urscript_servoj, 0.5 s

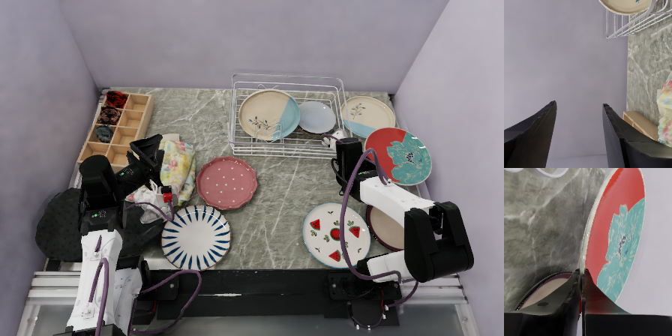R joints 13 81 38 -1 41 -42, 337 -353 126, 70 -51 -50, 22 -51 83, 5. L joints 10 40 30 -3 54 93, 282 240 277, 70 -70 -12, -17 0 -99, 50. Camera -187 50 964, 51 -4 -86, -1 -100 4
servoj([0.2343, 1.4064, 0.6653, -0.0206, 0.7199, -0.7348]) # right
rq_move(240) # right
servoj([0.1665, 0.7005, 0.5302, -0.0486, 0.9441, 1.6240]) # left
rq_move(108) # left

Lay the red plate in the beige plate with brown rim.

servoj([0.4066, 1.5803, 0.9489, -0.9337, 1.0844, 0.2500]) # right
rq_move(255) # right
